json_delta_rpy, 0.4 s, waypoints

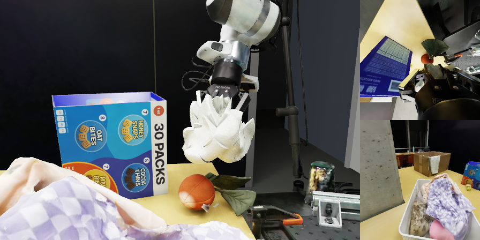R 401 -321 161, 27 49 -83, -87 49 1, 41. Camera 538 471 357, -6 -97 -22, -100 6 0

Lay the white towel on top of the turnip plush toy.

{"arm": {"position": {"x": -3.6, "y": -7.8, "z": -50.0}, "rotation": {"roll": 1.4, "pitch": 2.1, "yaw": 2.1}, "grip": 0.02}}
